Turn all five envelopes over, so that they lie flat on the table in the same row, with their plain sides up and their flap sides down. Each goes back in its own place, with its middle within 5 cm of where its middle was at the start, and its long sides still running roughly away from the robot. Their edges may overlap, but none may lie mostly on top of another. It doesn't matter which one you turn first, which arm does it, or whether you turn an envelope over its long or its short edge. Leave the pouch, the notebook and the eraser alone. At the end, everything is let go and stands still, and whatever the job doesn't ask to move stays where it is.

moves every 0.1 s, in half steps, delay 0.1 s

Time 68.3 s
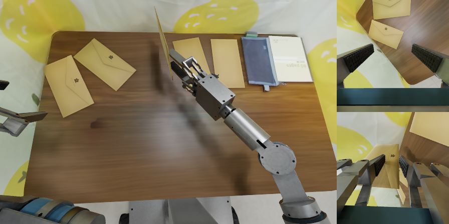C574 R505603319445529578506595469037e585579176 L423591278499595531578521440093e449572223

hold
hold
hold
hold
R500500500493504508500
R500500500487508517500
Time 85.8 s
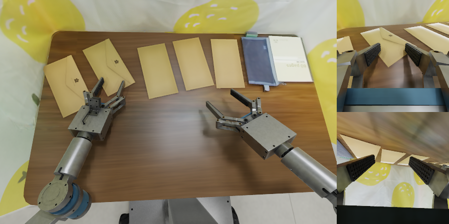C574 R544617296460554574412500453084e600579154 L457629311511543589599501488064e401580168

L500476500
L498486500
L500496502
hold
hold
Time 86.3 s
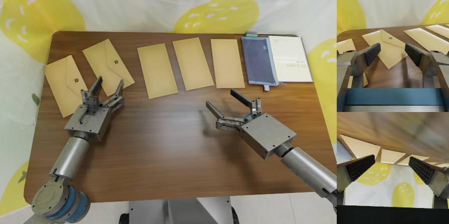C574 R544617296460554574412500453084e600579154 L457626311511543589599501488064e402580168

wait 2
L500498502504496500500
L502494506508492499500
L505492512512484499500
L507488520516476501500
L511486523516472503500
L510486525514468503500
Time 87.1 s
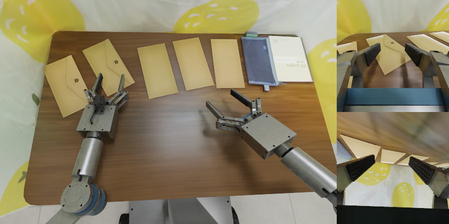C574 R544617296460554574412500453084e600579154 L457624314495534594600502505064e416584169

L510488525508466503495
L514488525502464502495
L514492527496460500495
L508498527492460497500
L512494525492464495500
